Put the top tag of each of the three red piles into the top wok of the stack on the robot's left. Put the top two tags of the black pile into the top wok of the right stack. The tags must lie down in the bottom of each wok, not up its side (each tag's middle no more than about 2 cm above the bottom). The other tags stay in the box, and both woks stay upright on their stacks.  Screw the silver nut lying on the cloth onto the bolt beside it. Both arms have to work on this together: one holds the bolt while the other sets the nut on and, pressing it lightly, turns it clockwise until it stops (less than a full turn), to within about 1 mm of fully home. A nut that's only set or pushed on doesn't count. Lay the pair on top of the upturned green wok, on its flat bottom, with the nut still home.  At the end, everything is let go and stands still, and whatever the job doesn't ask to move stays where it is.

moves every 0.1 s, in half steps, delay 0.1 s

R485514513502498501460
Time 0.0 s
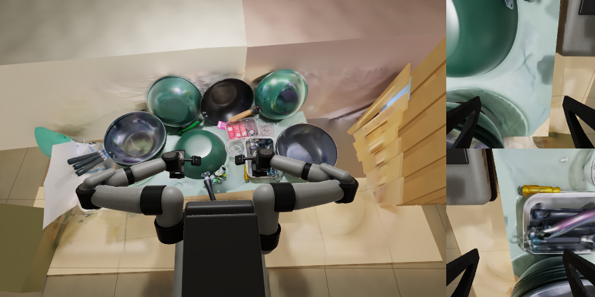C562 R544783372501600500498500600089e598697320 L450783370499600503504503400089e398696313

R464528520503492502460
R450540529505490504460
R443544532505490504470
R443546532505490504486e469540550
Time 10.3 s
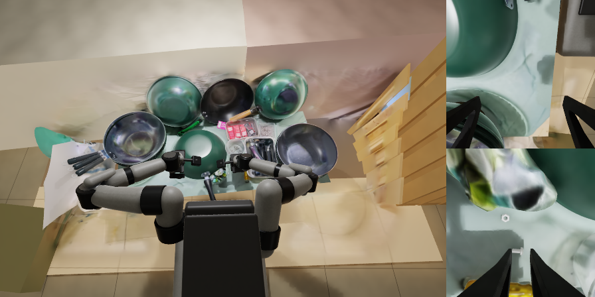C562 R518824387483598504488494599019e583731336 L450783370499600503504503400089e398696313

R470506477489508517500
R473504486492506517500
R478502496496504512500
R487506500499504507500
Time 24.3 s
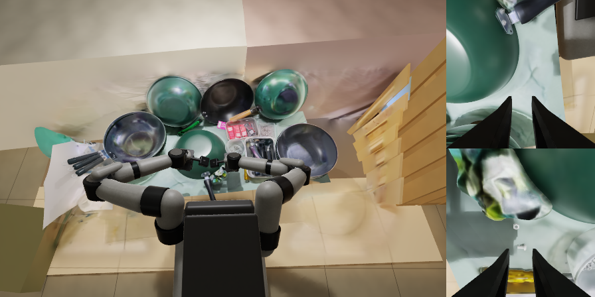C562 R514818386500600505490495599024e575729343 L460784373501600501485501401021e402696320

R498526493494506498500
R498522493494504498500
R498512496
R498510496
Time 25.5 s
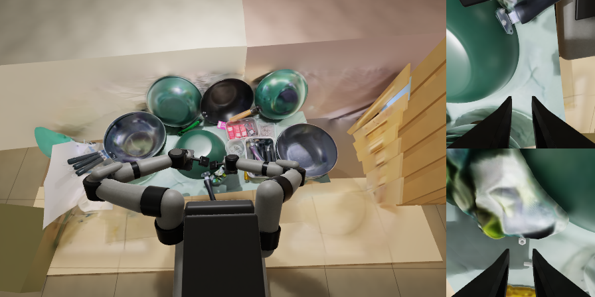C562 R513825384501600501493500600024e572733343 L460784373501600501485501401021e402696320

hold
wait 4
R499504502
R499510502
R498512499
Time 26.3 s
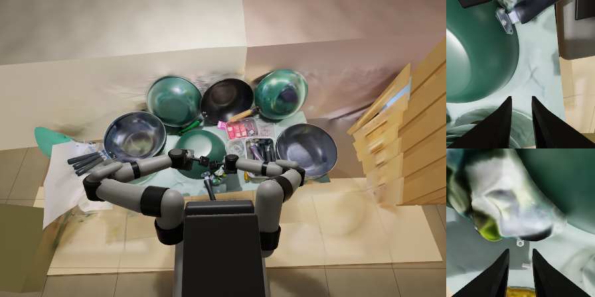C562 R513826385501600501493499600024e572734343 L460784373501600501485501401021e402696320

R498512499
R498508499
R500504500
R500504500
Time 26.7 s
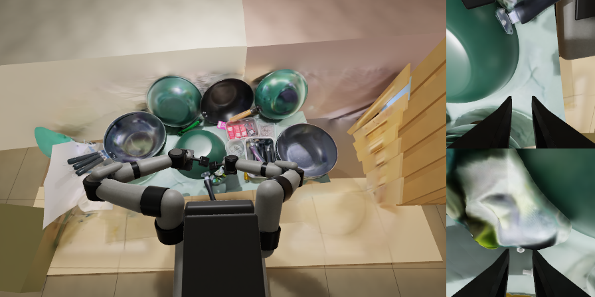C562 R513828385501600501493499600024e571735343 L460784373501600501485501401021e402696320

R500506500
R500506500
R500504500
R500504500
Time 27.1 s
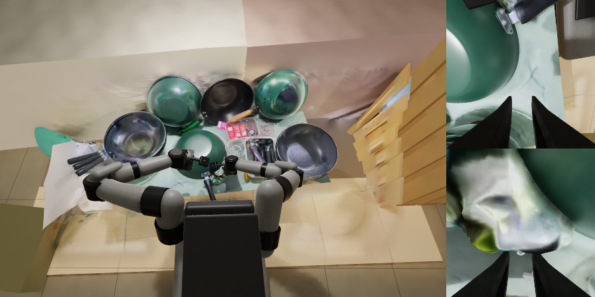C562 R513829385501600501493499600024e571735343 L460784373501600501485501401021e402696320

R500504500
R498506499
R498508499
R500500500
hold
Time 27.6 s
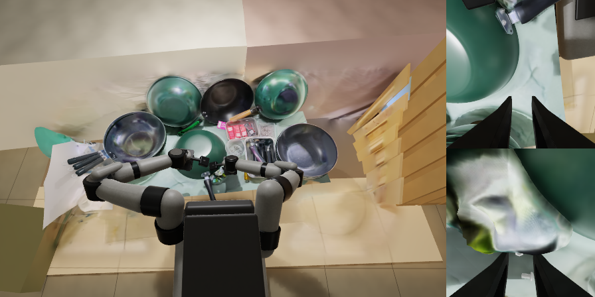C562 R513829385501600501493499600026e571735343 L460784373501600501485501401021e402696320

R501500498
R501498498
R501496498
R501494496
R502494497
R502494497
R505496496
R505496496
R504496498
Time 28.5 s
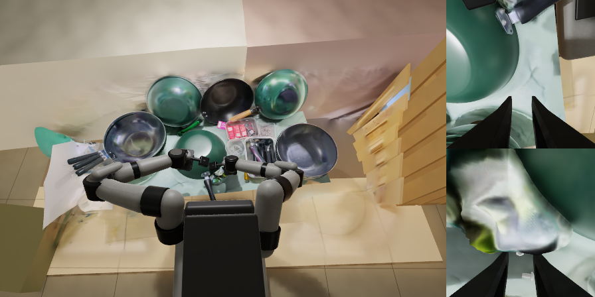C562 R513829385501600501493499600026e571735343 L460784373501600501485501401021e402696320

R504498498
hold
hold
hold
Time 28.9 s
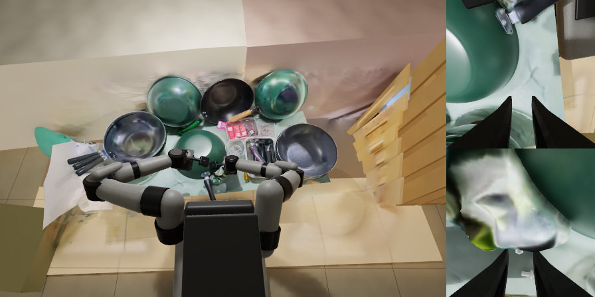C562 R513828385501600501493499600026e571735343 L460784373501600501485501401021e402696320

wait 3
R496502499
R494502498497502500500
R494506498
R494508495
R497508498
R498506496
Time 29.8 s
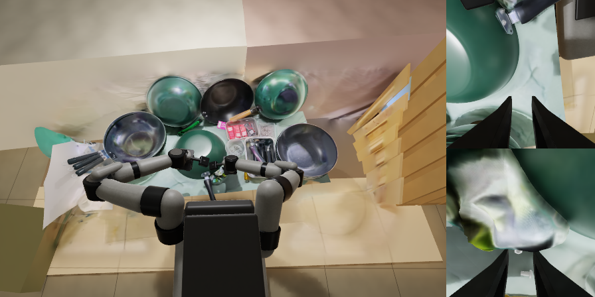C562 R513828385501600501494499600026e571735343 L460784373501600501485501401021e402696320

R495506496
R494506495
R494506495
R497504498
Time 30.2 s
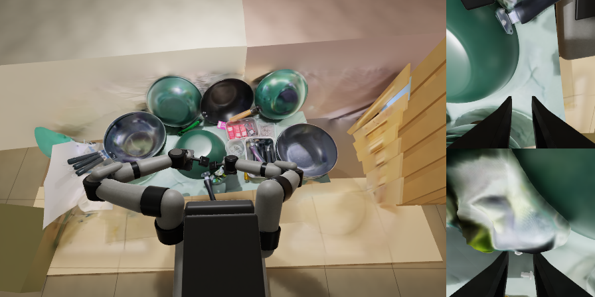C562 R513829385501600501494499600026e571735343 L460784373501600501485501401021e402696320

hold
hold
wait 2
R498502499500500500492
R498504499500500500492
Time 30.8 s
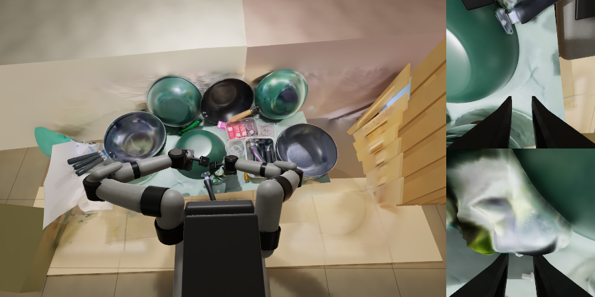C562 R513829385501600500494500600024e571736343 L460784373501600501485501401021e402696320

R500504497
R500504497
R500504497
R500504497
R500504497
R500504497
R500504497
R500504497
R500504497500500500489
R500504497500500500489
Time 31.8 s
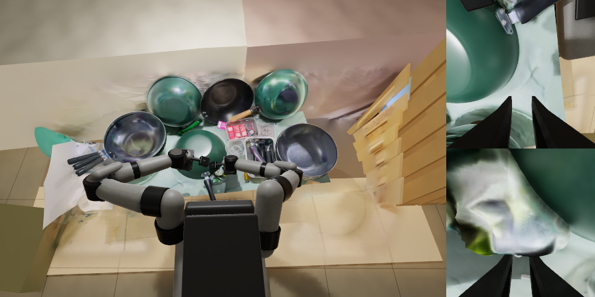C562 R512829386501600501494499600010e570736343 L460784373501600501485501401021e402696320

R501504496
R501504496
R501504496
R502502497
R502502497
R502502497
R501502496500500500508
R501502496
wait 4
R500496497
R500492497
R501482498
R500472500
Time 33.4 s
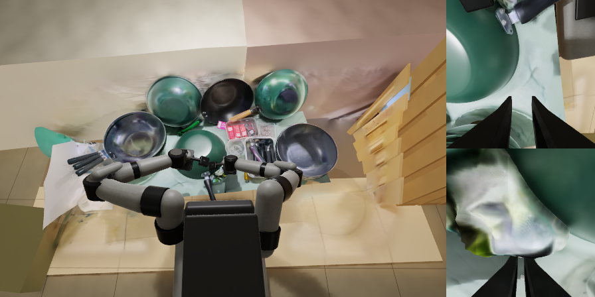C562 R512829385500600501494499600006e571735343 L460784373501600501485501401021e402696320

R508456506507494501500
R512444507514488501500 Le506486502
R517432508520484503500 L512502501498506499500e510486510
R519424512525480504500 L525500510500514497500
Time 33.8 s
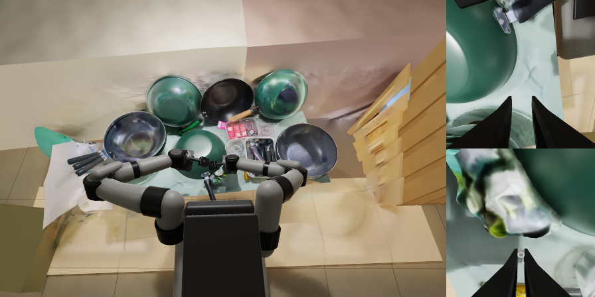C562 R511821384498600505489495599007e575731342 L460785373501600500485500401021e403696321

R520438513522484502500 L525500510501514498500
R532444517523484503500 L535506507498520499500
R542440515526480505500 L548508510495528496500
R540454513519486502500 L542506507495522496500
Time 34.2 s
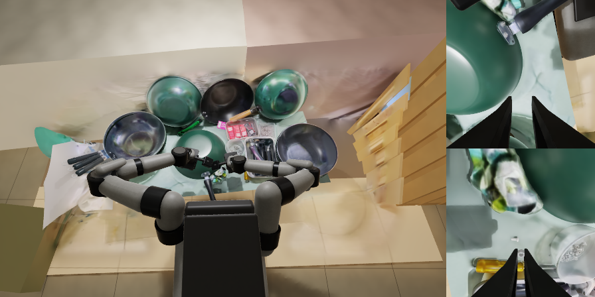C562 R515807385490597520474478594007e584720337 L468786375503600499469500405021e405697325

R551462519519488502500 L538504509497520498500
R554460519522482504500 L541506512497526498500
R561464517520486500500 L541504512500524497500
R564464519522486502500 L543502513500522497500
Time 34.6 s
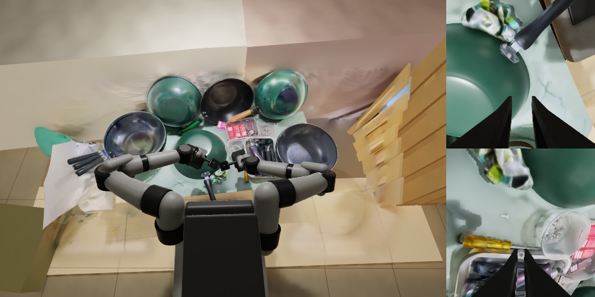C562 R526801389487594531466467588007e593710329 L476787376505600496455499411021e409699330

R558458517524480506500 L545504514497526498500
R559464515519486502500 L542502515497524498500
R564464519519488502500 L544504511497522498500
R560460521524482506500 L547506511495526496500
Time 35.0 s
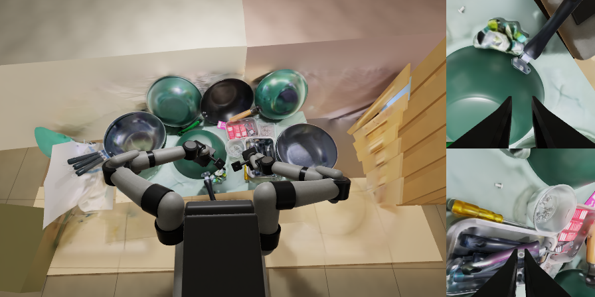C562 R534796390478590539457456579007e598702321 L483788379505600494442498419021e412701335

R564464519522486502500 L544506511496524495500
R570462524522488502500 L544506509498522496500
R563454526525484504500 L545508510497524498500
R560458524522488502500 L544506509495522496500
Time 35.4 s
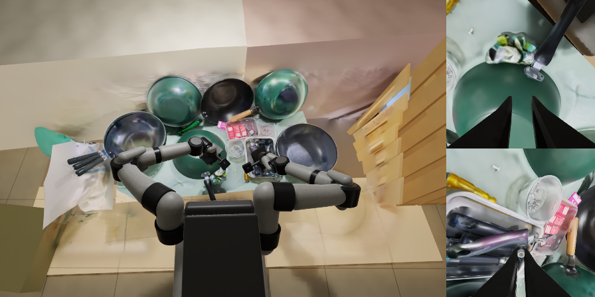C562 R544790392468583546450444566007e600695314 L491789381505599491429498430021e417705340

R560462521522488502500 L550506511495526496500
R554458522522482504500 L559510513495532496500
R554464522519488502500 L569510513495536494500
R545472517514492501500 L567512511495536494500
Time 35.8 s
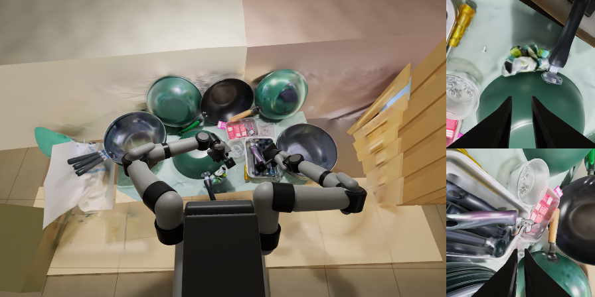C562 R556783396461574554445434551007e601691309 L503790385506599486414498449021e426710346

R523478510510492503500 L558518510494536495500
R518482509509496502500 L554522506494536495500
R512488504 L551530506494532495500
R506492502 L548538507495530496500
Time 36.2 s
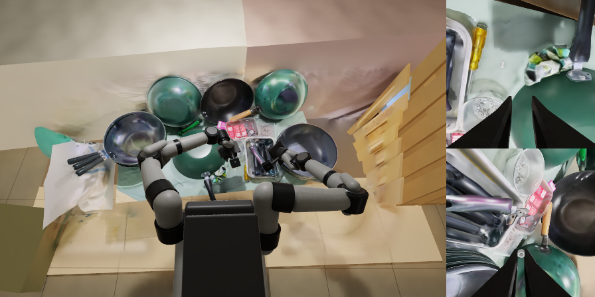C562 R559781397457571556445431546007e601690308 L513795387504598482404499472021e437717351

R504492505 L539554502497518498500
R504492505 L534564499497506498500
R504492505 L527566498
R504492505 L520560498
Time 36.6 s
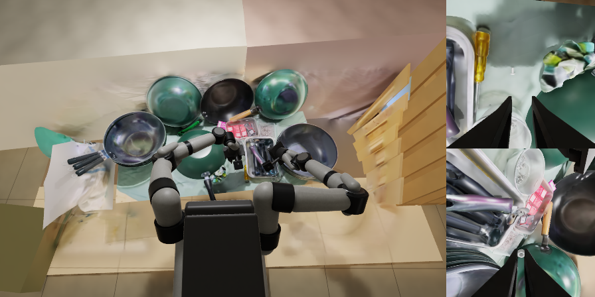C562 R559781397457571556445431546007e601690308 L518807389502598480402498480021e447724353

R503494502 L515548497
R502496501 L512540497
R500496503 L510530497
L510524497
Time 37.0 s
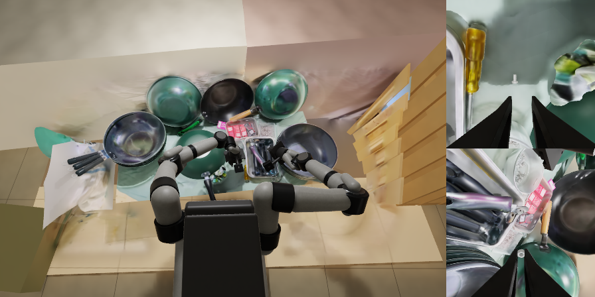C562 R560781397457571556445431546007e601690308 L519816389502598480402498480021e451729353

L508520499
L508516499
L507514498
L506510499
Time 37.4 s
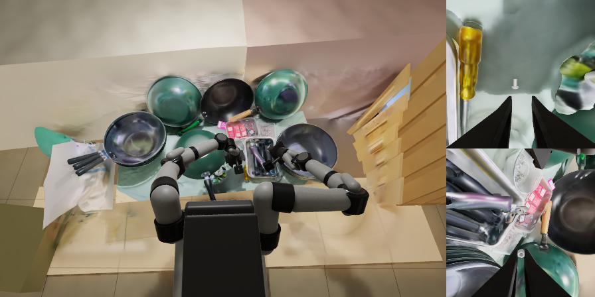C562 R560780397457571556445430546007e601690308 L519820389502598480402498480021e453731352

L506510499
L507510501
L508510499
L507508498
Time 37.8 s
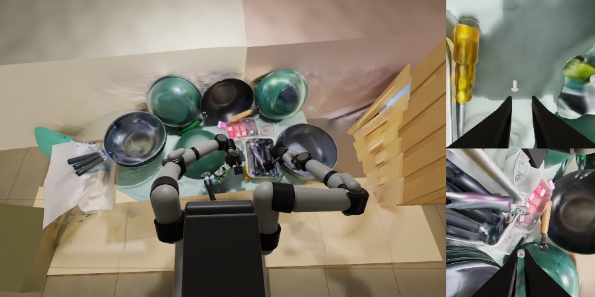C562 R560780397457571556445430546007e601690308 L519822389502598480402498480021e454732352

L507504498
L506500499
L506500499
L506500499
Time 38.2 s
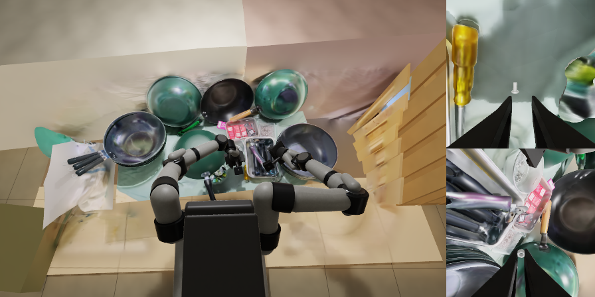C562 R560780397457571556445430546007e601690308 L519823389502598480402498480021e455732352

L506500499
hold
hold
hold
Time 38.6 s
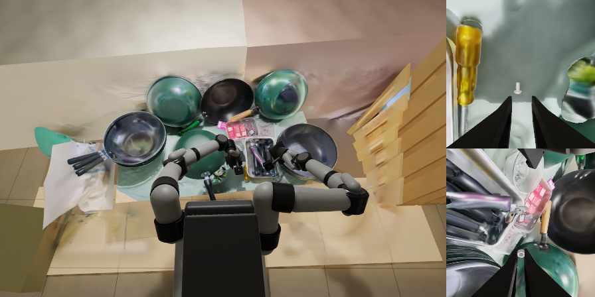C562 R560780397457571556445430546007e601690308 L520823389503598480402499480021e455732352

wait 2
L500504500
L502508501
L502508501501502498500
L503508502
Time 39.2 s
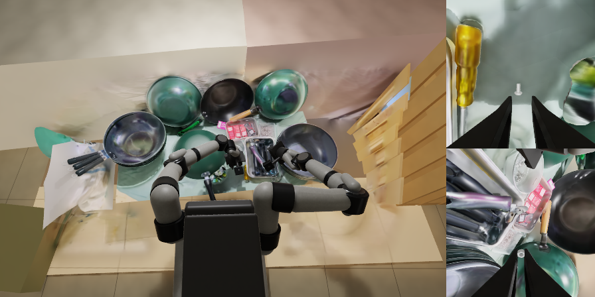C562 R560780397457571556445430546007e601690308 L520824389504598480402500480021e456733352

L503510502500504500500
L502510501
L504510501
L504510501
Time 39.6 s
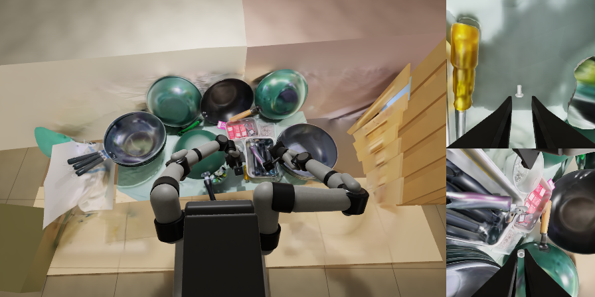C562 R560780397457571556445430546007e601690308 L521826389504598480402500482021e458734352

L500508500
L501506498
L499506502
L500506500
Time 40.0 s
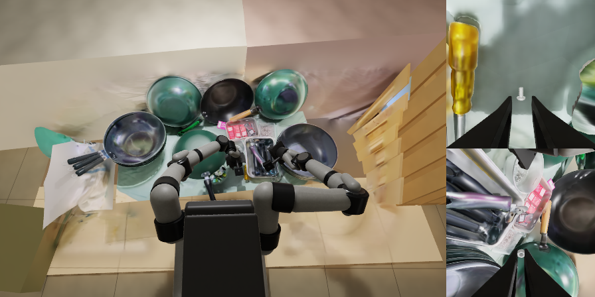C562 R560780397457571556445430546007e601690308 L521827389504598480402500482021e459734352

L500506500
L502506501
L499504502
L499504502
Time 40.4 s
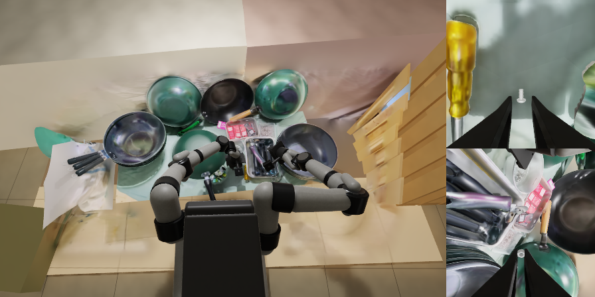C562 R560780397457571556445430546007e601690308 L521828389504598480402500482021e460735352

L500506500
L500506500
L500500500
hold
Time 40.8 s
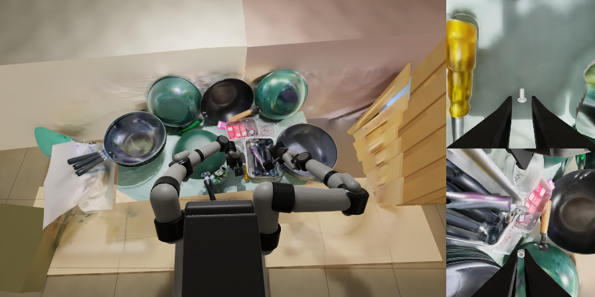C562 R560780397457571556445430546007e601690308 L521828389504598480402500483021e460735352

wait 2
L499502502500500500484
L500500500500500500484
L500500500500500500495
L497502500
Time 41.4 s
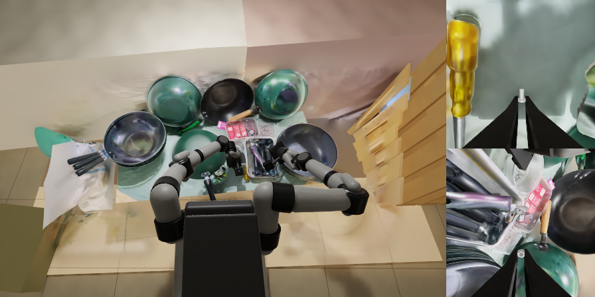C562 R560780397457571556445430546007e601690308 L521828389504598480402501482008e460735352

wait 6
R487502497503496500500 L497486500498494496500
R474502498506492499500 L498470499495488491500
R461506495511488499500 L495450504493476487500
R443508492513484500500 L490436510494470485500
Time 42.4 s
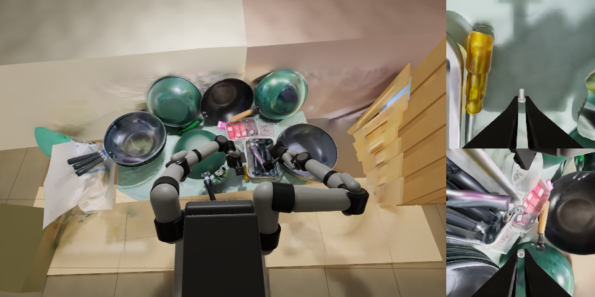C562 R557779399456568559441429539007e601690309 L523823388514596476404508475008e454734351

R438514485509484502500 L483434512492470484500
R441518485509484502500 L479440511491470483500
R441514487510484500500 L472448514491468483500
R440514486510484500500 L471450518492468481500
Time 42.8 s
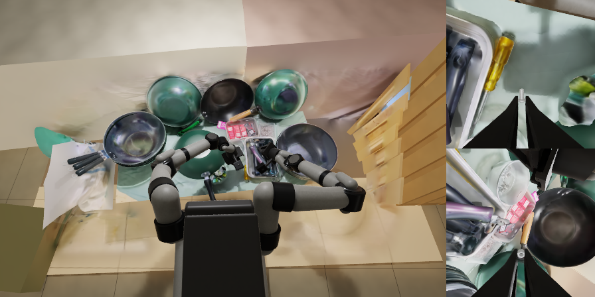C562 R548780397450564559437427527007e601693311 L522812387529592473411516458008e442731350

R440514486512484501500 L464452523492468481500
R441514485510484503500 L462456523492468481500
R439514483509484502500 L452466526492468481500
R440512486510484500500 L446472527492468481500
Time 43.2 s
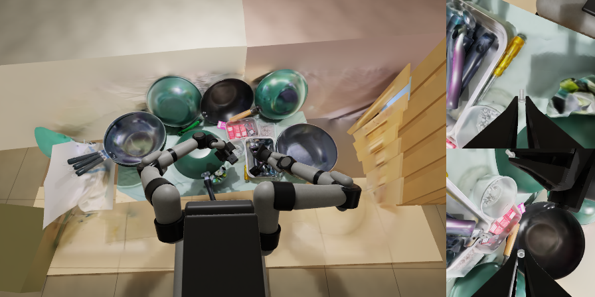C562 R535782396443558558435425511007e600698315 L514801391550583476426526438008e429729345

R440512486512484501500 L439480526490468480500
R438512485510484503500 L437486522488468480500
R439514483509484502500 L436486521490470480500
R440512486510484500500e497540513 L438482521492472478500
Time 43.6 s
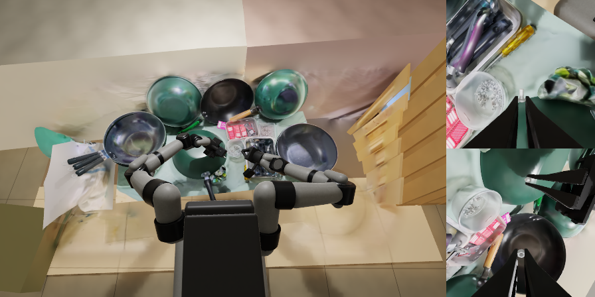C562 R526782395437554556434425498007e600702318 L503799395563576482443529423008e420728340

R441512487512484501500e497542513 L444484520493476479500
R444516487510484500500 L448488518493478482500
R445514493510486500500 L462490513494482485500
R447514497510486500500 L469492511496486489500
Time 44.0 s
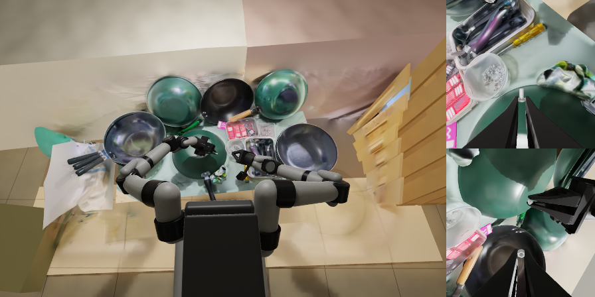C562 R512784393429548552436426482007e598710322 L492796399575565490462530413008e414728335

R450520499510486500500 L481492508499490492500
R450522502510484500500 L485492509499492494500
R454520507512486501500 L492492507
R459514511510488500500 L498492506
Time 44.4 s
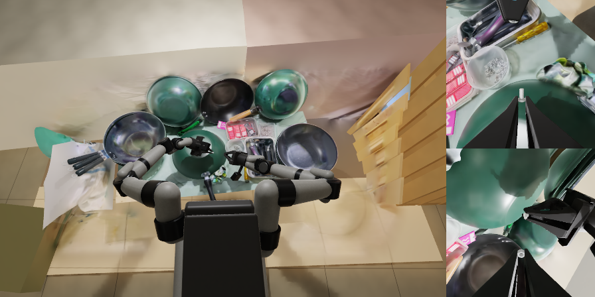C562 R503787394425545548438428469007e595716327 L489796400577563493467530410008e412728333

R467514507507490501500 L502492504
R480508502503494502500e496528502 L502492504
R486510502502496501500e497528498 L500494503
R487516497500496500500 L500496503
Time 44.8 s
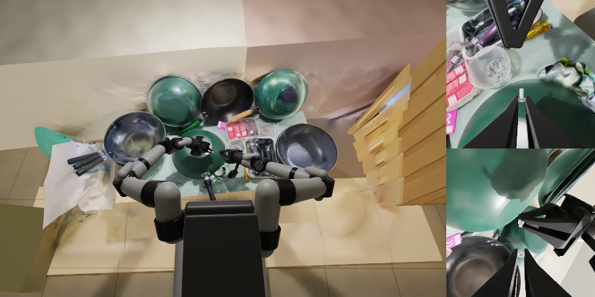C562 R499788397422542547439430463007e592721329 L489795400578562493468530410008e412728333

R482516497500494500500
R485510503503496500500
R490508503
R490508500502496501500
